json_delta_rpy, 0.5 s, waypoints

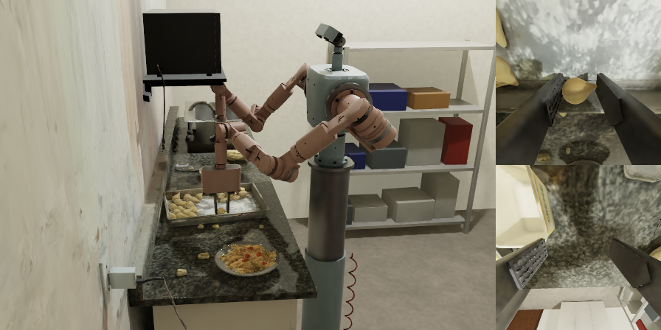R 418 -414 116, -2 -1 -100, -1 -100 1, 82. L 444 42 38, 0 1 -100, -99 -13 0, 39. Camera 516 1776 863, -9 -93 -34, -99 10 0

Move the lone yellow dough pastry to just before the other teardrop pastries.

{"right": {"rotation": {"roll": 0.0, "pitch": -0.1, "yaw": 0.0}}, "left": {"position": {"x": 32.9, "y": -60.9, "z": 13.8}, "rotation": {"roll": -11.7, "pitch": -2.6, "yaw": 15.3}, "grip": 0.46}}
